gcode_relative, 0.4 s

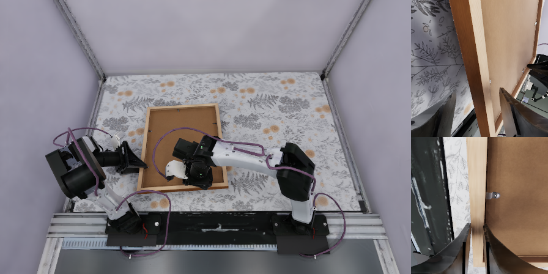R 124 46 94, -18 23 -96, 98 7 -16, 15. L 211 297 64, 28 -78 -56, 5 -57 82, 54. Camera -158 19 959, 49 2 -87, 1 -100 -2

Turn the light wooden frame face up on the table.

T1 G91 G1 X-0.3 Y-1.6 Z-0.7 A0.0 B0.0 C0.0 S0.0
T2 G91 G1 X0.2 Y-0.7 Z-0.6 A0.2 B-0.3 C0.2 S55.4
